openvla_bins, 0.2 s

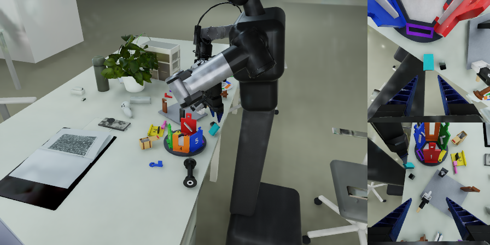R 85 -190 1511, -11 99 6, -98 -12 17, 92. L 161 -21 1394, 11 79 60, -42 -51 75, 54. Camera 834, 0 -84 -54

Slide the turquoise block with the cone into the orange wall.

128 128 128 128 128 128 229 131 129 132 125 130 131 132
